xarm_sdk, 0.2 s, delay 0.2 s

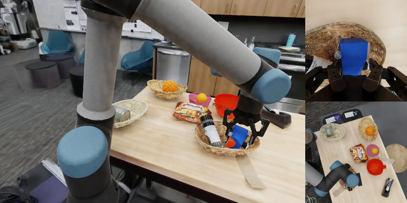R 392 -317 64, -18 0 -98, 5 -100 -1, 62. Camera -182 -321 467, 74 48 -48, 55 -84 2
arm.set_servo_cartesian([392.5, -316.5, 64.0, -179.6, 10.2, 2.7])
arm.set_gripper_position(622)

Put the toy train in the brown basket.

arm.set_servo_cartesian([392.5, -316.0, 66.3, -179.7, 10.2, 2.7])
arm.set_gripper_position(222)
